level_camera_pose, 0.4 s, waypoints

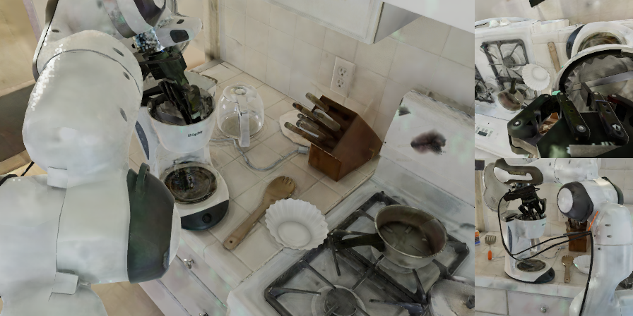R -93 528 692, 32 93 -15, -56 32 76, 30. Camera 816, 0 68 74, 100 0 0
R477632423532593485444532576030

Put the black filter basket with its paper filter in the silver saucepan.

R477636424532594486444530577030
